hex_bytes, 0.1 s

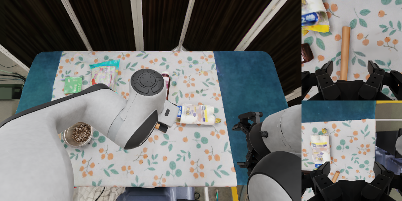R 247 436 36, 0 100 -2, -6 -2 -100, 85. L -1 604 149, 1 100 0, -41 0 -91, 69. Camera 739, 1 93 36, 100 -1 0

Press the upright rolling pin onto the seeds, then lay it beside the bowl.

8008008008008008000048157E985A7FE7FD8293E7
